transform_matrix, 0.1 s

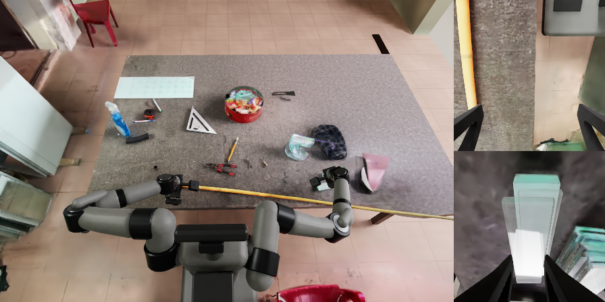R 388 -595 41, 3 -30 -95, 98 18 -2, 28. L 302 181 139, -2 1 -100, -100 0 2, 89. Camera -172 -29 1256, 53 -2 -84, -2 -100 1
right matrix: -0.182 0.983 0.033 0.388 0.936 0.183 -0.301 -0.595 -0.302 -0.024 -0.953 0.041; gripper: 0.028
left matrix: 0.000 -1.000 -0.018 0.302 -1.000 0.000 0.009 0.181 -0.009 0.018 -1.000 0.139; gripper: 0.089

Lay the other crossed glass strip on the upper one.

right matrix: -0.181 0.982 0.044 0.394 0.937 0.186 -0.297 -0.595 -0.300 -0.012 -0.954 0.036; gripper: 0.000
left matrix: 0.001 -1.000 -0.018 0.299 -1.000 -0.001 0.010 0.183 -0.010 0.018 -1.000 0.139
